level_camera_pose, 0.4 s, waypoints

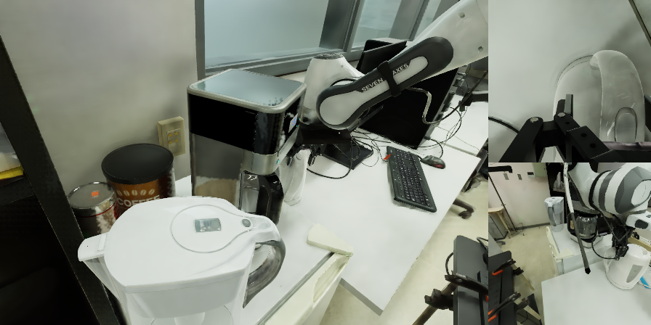R 216 454 705, 0 100 8, -99 1 -15, 66. Camera 650, 4 55 83, 100 -7 0
R554614426500600508401501485066

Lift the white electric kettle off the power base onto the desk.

R551616429499600510401500485066
